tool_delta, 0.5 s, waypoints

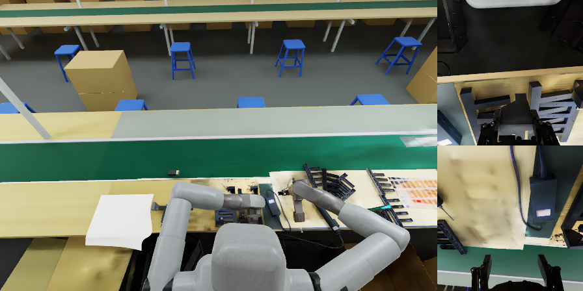R 357 1055 580, 8 90 44, -100 9 -1, 70. L 125 1129 458, -8 99 15, -100 -8 -1, 46. Camera 1217, -1 75 66, 100 2 0

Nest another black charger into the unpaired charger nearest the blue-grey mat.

R500500500500500500501 L497499519500500500481
